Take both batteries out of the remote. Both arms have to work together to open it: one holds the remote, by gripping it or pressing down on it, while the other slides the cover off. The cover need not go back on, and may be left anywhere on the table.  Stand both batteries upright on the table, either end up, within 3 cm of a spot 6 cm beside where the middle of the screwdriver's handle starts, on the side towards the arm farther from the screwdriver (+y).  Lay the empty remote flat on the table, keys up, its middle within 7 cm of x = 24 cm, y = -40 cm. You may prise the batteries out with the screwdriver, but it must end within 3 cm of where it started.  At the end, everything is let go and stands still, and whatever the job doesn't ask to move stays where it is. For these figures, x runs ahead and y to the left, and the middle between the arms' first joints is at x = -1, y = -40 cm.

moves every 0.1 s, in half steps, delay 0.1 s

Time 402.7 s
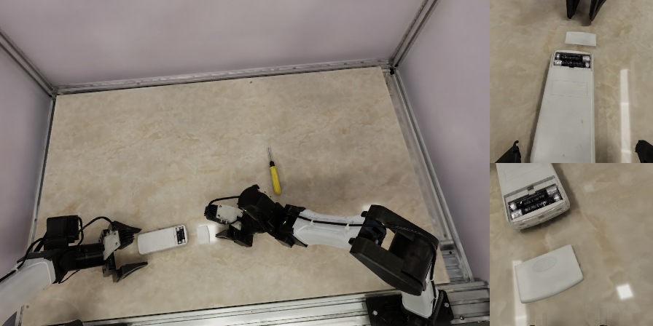C567 R479724294422563501515517598034 L429718282580555523532494405085

R525380559510554541500 L504524520509498507500
R527380559510554541500 L504524516507498507500
R527380559510554541500 L505518514507500507500
R527382559512554539500 L503512512507500507500
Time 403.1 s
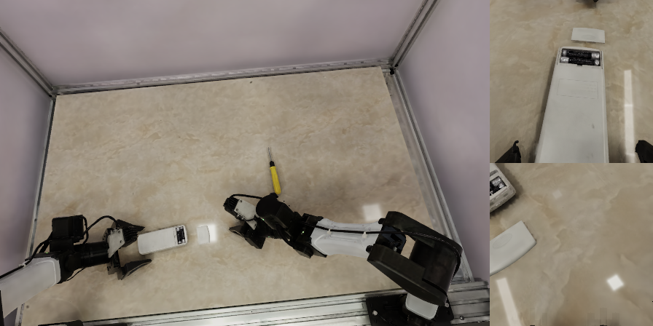C567 R489723298425563521540518590034 L430722284580554525533494406085

R529386559510554539500 L499506512507500507500
R531390557511554537500 L499504508507500507500
R533394555511554537500 L499506506505500507500
R535396555511554537500 L500506504505500509500
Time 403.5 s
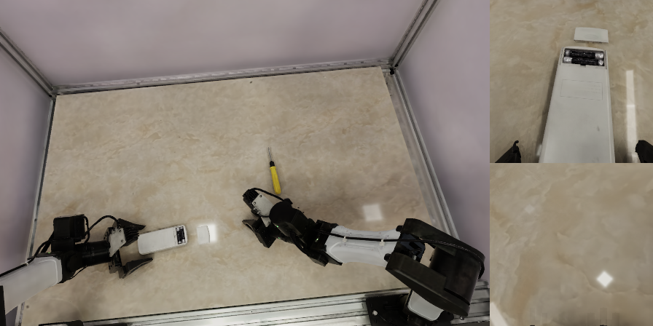C567 R499721302432562539562520576034 L430722285580554526533496406085

R537398554511554535500 L500504504503500506500
R539402554511554535500 L500502504
R541406552509554533500
R546414550507554531500
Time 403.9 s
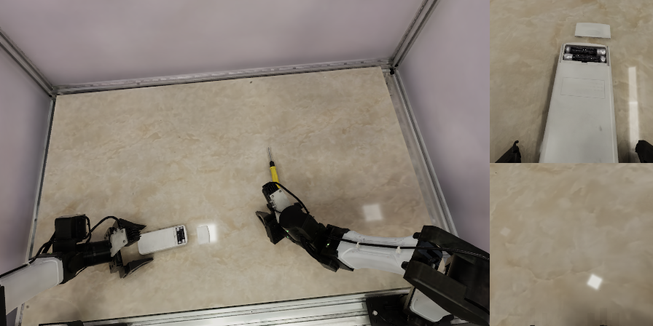C567 R508718307443561556579522557034 L430723285579556526533497406085

R546422546505552529500
R542428544506548527500
R533432537506540525500
R515434532508528523500
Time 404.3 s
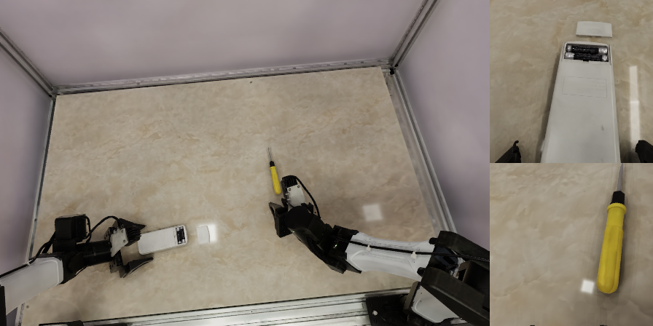C567 R518716311457561567590525535034 L430723286578556527534498406085

R510436527510522523500
R504436526510518523500
R504434526510518523500
R502434526512516523500
